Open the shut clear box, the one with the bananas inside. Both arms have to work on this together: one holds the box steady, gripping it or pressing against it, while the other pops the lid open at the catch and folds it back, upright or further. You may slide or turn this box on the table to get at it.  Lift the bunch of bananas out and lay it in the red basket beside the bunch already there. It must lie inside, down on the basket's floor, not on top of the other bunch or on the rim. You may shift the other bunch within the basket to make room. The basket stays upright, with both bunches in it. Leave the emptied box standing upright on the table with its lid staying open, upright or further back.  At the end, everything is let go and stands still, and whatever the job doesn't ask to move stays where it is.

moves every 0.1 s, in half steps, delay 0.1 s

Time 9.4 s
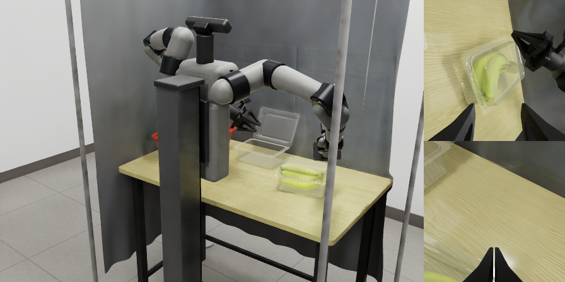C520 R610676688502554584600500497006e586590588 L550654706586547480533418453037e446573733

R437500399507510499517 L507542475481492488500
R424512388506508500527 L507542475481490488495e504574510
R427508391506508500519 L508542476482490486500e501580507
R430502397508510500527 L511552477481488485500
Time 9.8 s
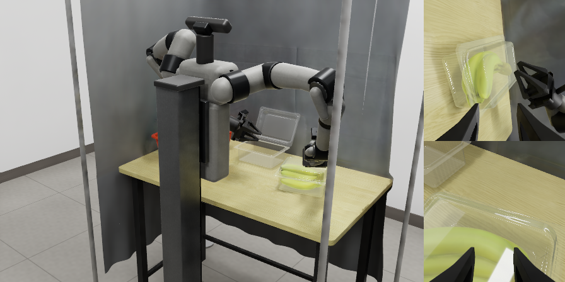C520 R597674669508548587600500491038e583580585 L551662701591536481528410466031e448585735

R430504397510510499519 L514562477480488486500
R444526416507508499519 L520560477478488485500
R463544434504506499511 L521558481478488485500
R485562471508504500506 L519560483478488485500
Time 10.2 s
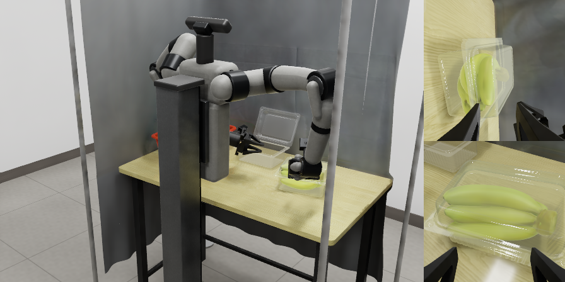C520 R585677650513543589599499486066e581581584 L554673698596523484520404480030e451602735

R496578493507502502500 L519562483480488486500e500596470
R503574503507502502500 L519552486482490486500e495586467
R500560506507502502500 L511546482484492491500
R497546503 L504534480486496494500
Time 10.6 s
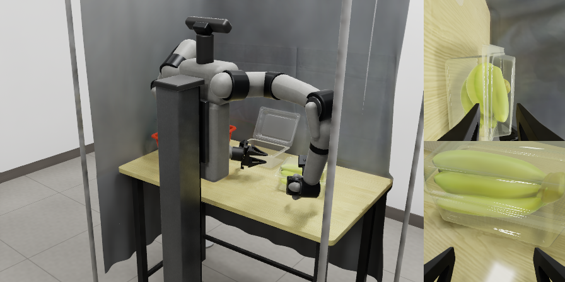C520 R585691647515539591599499484068e581595582 L558684697599512490512401493030e452618730

R497532503 L509520489491496492500
R499514501 L507508499496498496500e494524487
R499504501 L504504499e492514491
L497504497
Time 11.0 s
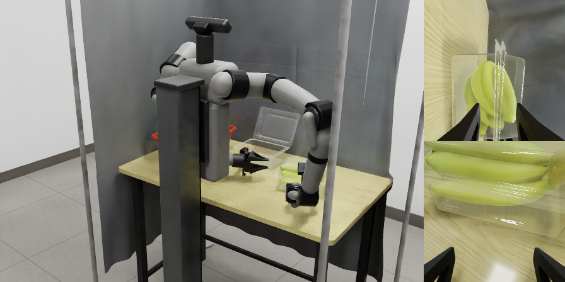C520 R584696647515539591599500484068e580602582 L560688695599508492507400499030e452624728

L495506497
L495504497
L495504497
L497504497
hold
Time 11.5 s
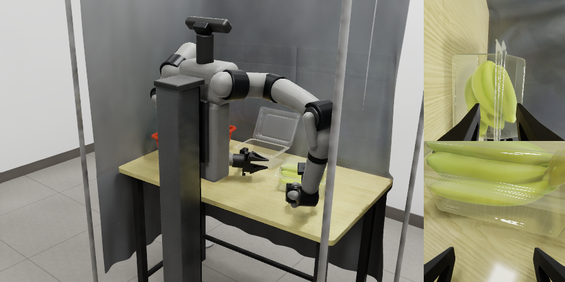C520 R584696647515539591599500484068e580602582 L559688695599508492508400499030e452624727

hold
hold
R525504504501502499512 L496498493500498500500
R548508508501504499512 L491498487
R556506515501506499515 L487498485500496500500
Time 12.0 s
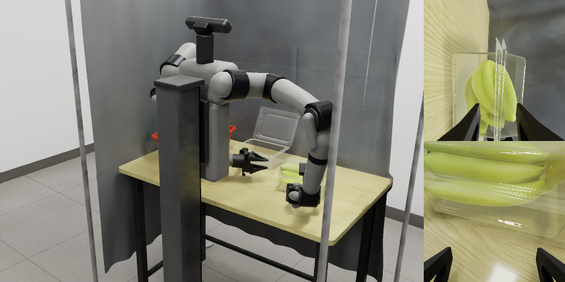C520 R587697648516538591598500483076e580603582 L559688694599508492508400499030e451624727

R546504518503504500510 L485500489500494500500
R537500526501500499506 L488500489e481512488
R527500530 L487500485500496500500e481512488
R519500534 L487500488499494501500
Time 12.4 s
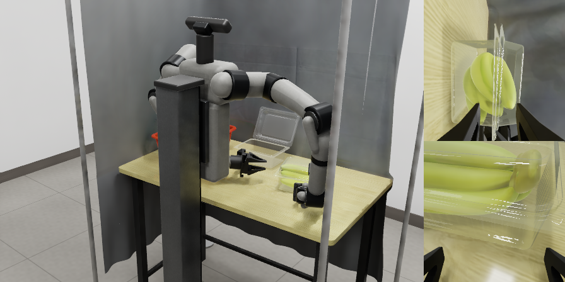C520 R595698651518537591598501480088e580605583 L557687691600508494508400499030e449626725

R518500538 L486498491501494501500
R500498524500496500496 L487498488501494501500
R482496510 L487500488
R473498500500496500492 L488500487500496500500
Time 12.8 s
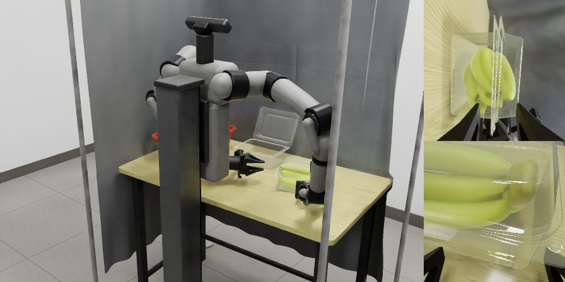C520 R597698657517537591598500481086e580605584 L554687688600508498508400499030e447627724

R470500497499496499495 L488500489500496500500
R472502496499496499493 L492498494
R476502494500498500495 L496498498
R482500495 L498500504
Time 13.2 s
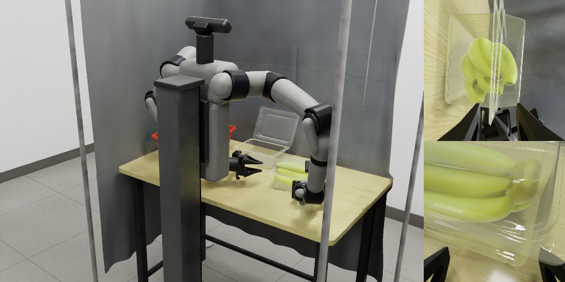C520 R592698657515536592599500484077e580606584 L552687686600509499509400500030e446628723

R489498497 L501500504
R489498497499498499495 L500500503
R489500497499498499495
R486500496
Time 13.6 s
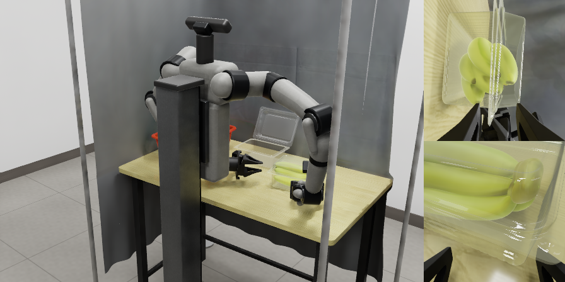C520 R590698657514536592599500485072e580606583 L552687686600509500509400500030e446628723

R486500496
R485500495
R490502495
R495502497
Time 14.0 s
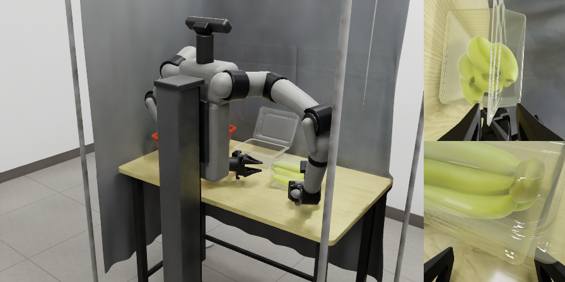C520 R588697657514536592599500485071e580606583 L552687686600509500509400500030e446628723

hold
hold
hold
hold
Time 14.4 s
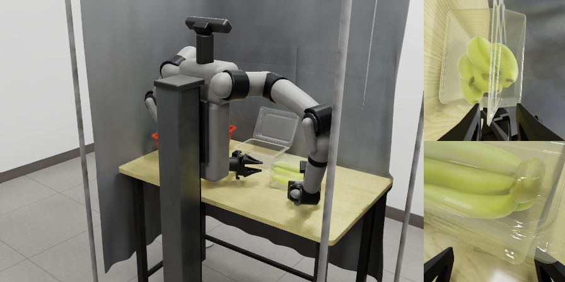C520 R588697657514536592599500485071e580606583 L552687686600509500509400500030e446628723

hold
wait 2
R507498496497492500500 L510504499500496500500
R512496495496484501500 L520510498500492500500
R516496499497486500500 L527510494499494499500
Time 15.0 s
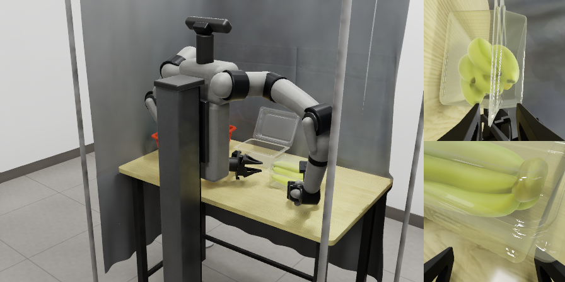C520 R587697656510537592599501489071e580605583 L553688686600509502509400500030e446629722

R520496504499494499500 L530506495499496499500
R515498514 L528502502
R515498516 L527500503
R512498513 L518500502
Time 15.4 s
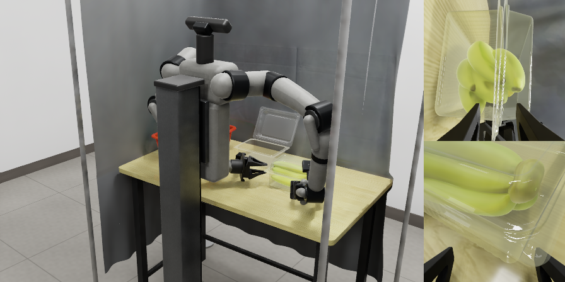C520 R589697656506539592600501493071e581603584 L557689686600508504508400500030e449633720

R505498514 L517500501
R499500514 L519500497
R501498516 L519500497
R501496513 L513500499
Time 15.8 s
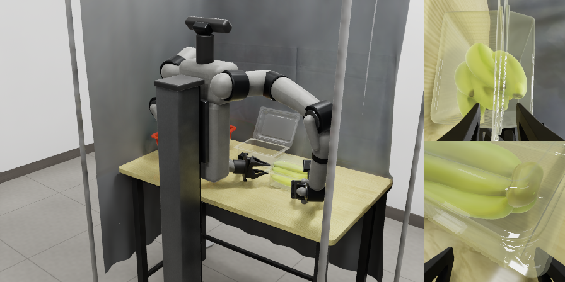C520 R589698658506539592600500493071e581603584 L560689685600508504508400500030e451634720

R499496511 L511500498
R496496514 L513500494
R493496517 L515500492
R489496518 L516500491
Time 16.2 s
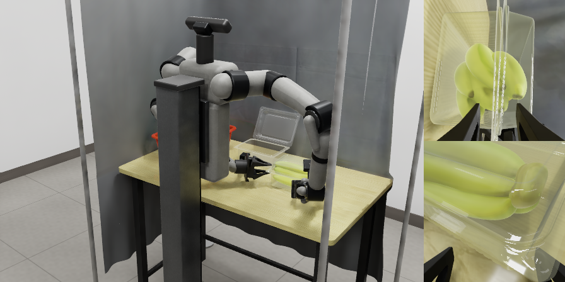C520 R590698658508540591600500492071e581603584 L561689685600508505508400499030e452634719

R486494518 L513500491
R485494519504496502500 L509500489
R483494517505494503500 L506498489
R483492517505494503500 L506498489
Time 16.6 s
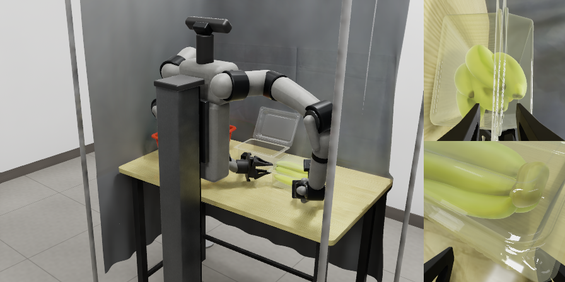C520 R591698658509541591600499491071e581603584 L562689686600508506508400499030e453635719

R483494517505494503500 L506500489
R483494517505494503500 L506500489
R483494517505494503500 L506498489
R483494517505494503500 L506498489
R483494517505494503500 L506500489
R483494517505494503500 L506500489
R483494517505494503500 L506498489
R483494517505494503500 L506498489
R483494517505494503500 L506498489
R483494517505494503500 L506500489
R482494519505494503500 L508500488
R482494519505494503500 L508494488496502501509
R482494519505494503500 L508490488496502501509
R481494517505494503500 L508486488497502500515
R482494516505494503500 L508478485497502497511
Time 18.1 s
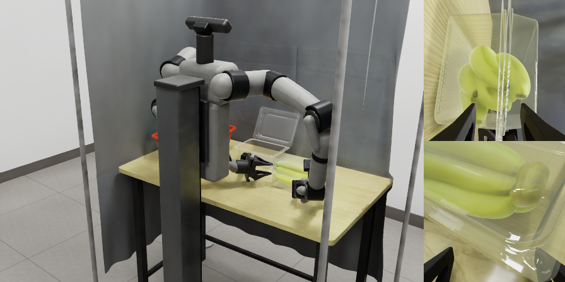C520 R591698658509540591600499491071e581603584 L562689686599510507510400499039e453635719

R484494515504496502500 L510476481497504497516
R486494515504496502500 L510476481497504497511
R486494515504496502500 L508478482497504497516
R486494515504496502500 L507480483496506498512
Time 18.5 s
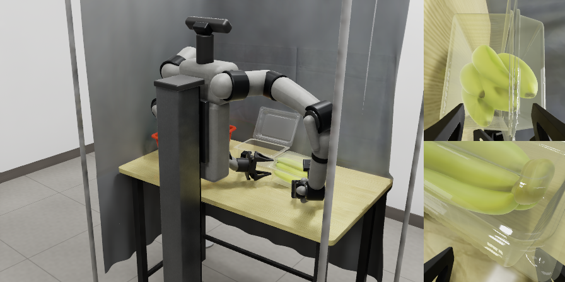C520 R591698658508540591600499491071e581604584 L562687687599510508510400499058e453634720

R486494515504496502500 L508480485497506497518
R488494513504496502500 L506482486497504497513
R488494513504496502500 L505484485496504498518
R488494513504496502500 L505484488496504498512
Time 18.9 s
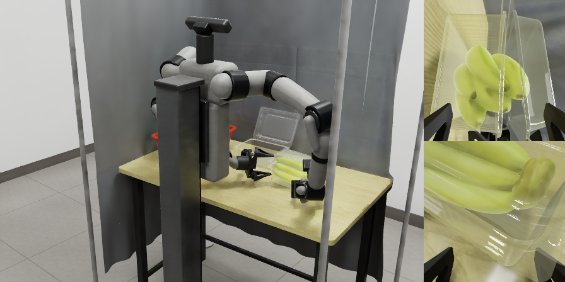C520 R590698658508541591600499492071e581604584 L563685687599509507509400499080e452633720

R488494513505496503500 L505490488497504500507
R488492513505498503500 L504494486
R491492511 L504492483
R492494509 L505492482496504498500
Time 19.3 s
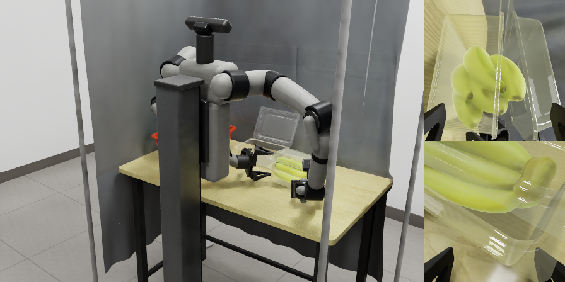C520 R590698659507540591600499492071e581604584 L563685688599509507510400499088e452633721

R492494509 L505494482496506498500
R492494509 L505492482497506497500
R492494509 L505494482496504498500
R492494509 L505494482
R492494509 L507494483
R492494509 L507492483
R492494509 L507492483
R492494509 L507492483
R492494509 L507492483
R498494504 L499494487
R506494498 L491496492
R512496492 L485498495
